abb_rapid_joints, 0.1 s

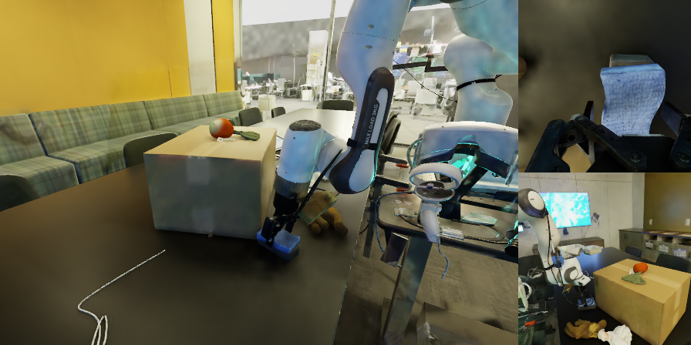R joints 54 53 -12 -120 0 178 59, 427 345 42, 17 -4 -99, 21 98 0, 85. Camera 185 887 483, 46 -81 -37, -87 -50 0
MoveAbsJ [54.3,52.6,-11.8,-120.2,0.0,177.8,59.0], vmax, fine, tool0;
g_MoveTo 84.8;

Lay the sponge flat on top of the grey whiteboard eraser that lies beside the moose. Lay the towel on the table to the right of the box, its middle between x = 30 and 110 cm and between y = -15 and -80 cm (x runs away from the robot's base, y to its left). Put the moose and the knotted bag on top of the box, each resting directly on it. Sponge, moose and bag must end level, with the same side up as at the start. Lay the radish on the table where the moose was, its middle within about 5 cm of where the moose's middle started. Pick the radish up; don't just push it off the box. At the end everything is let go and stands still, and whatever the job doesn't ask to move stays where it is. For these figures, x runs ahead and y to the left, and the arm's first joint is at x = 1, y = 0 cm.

MoveAbsJ [54.5,52.1,-11.9,-120.9,0.0,178.0,59.1], vmax, fine, tool0;
